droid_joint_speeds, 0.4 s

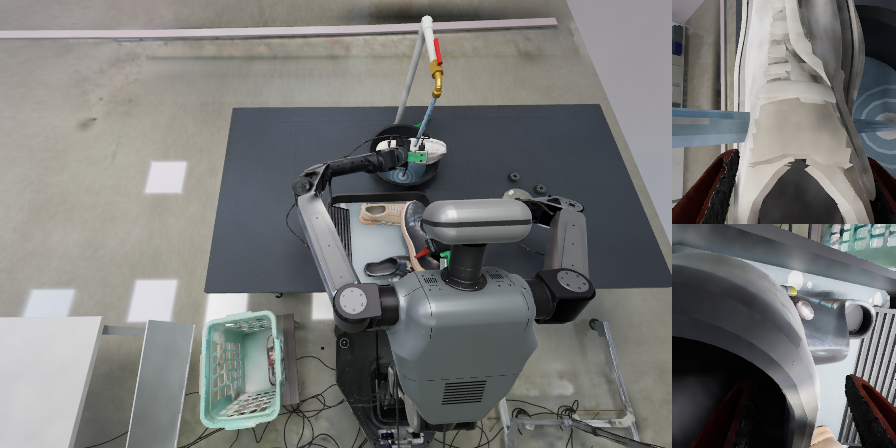R joints 14 141 -33 -27 -63 -83, 199 -38 133, -18 55 -81, -10 81 58, 44. L joints -32 159 -81 47 50 13, 575 -17 209, 56 -51 -65, -73 7 -68, 59. Camera -67 288 1166, 36 -2 -93, -6 -100 0

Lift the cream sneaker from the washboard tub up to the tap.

[0.04, -0.02, 0.00, 0.07, 0.03, -0.01, 0.51, 0.00, 0.00, 0.00, 0.00, 0.00, 0.00, 0.77]
